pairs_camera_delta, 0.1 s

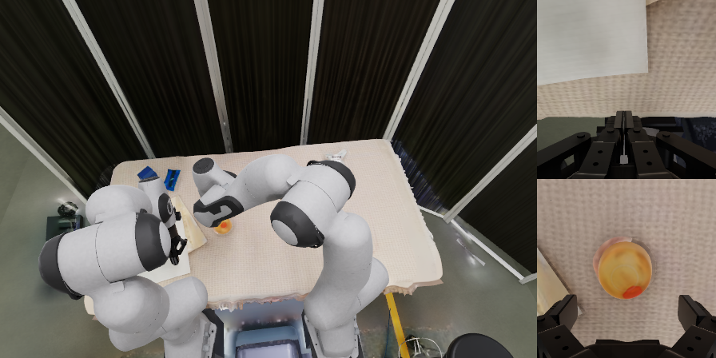R -194 142 1224, 2 56 83, 100 -9 3, 85. L -346 299 1137, 14 91 40, 99 -17 4, 2. Camera 1203, -3 -56 -83

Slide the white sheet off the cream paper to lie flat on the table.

R: position x=-3 y=+1 z=+5 rotation rx=+0.0 ry=-0.4 rz=-1.3 | L: position x=+0 y=+13 z=+11 rotation rx=-1.6 ry=-3.8 rz=-4.0 grip=-1
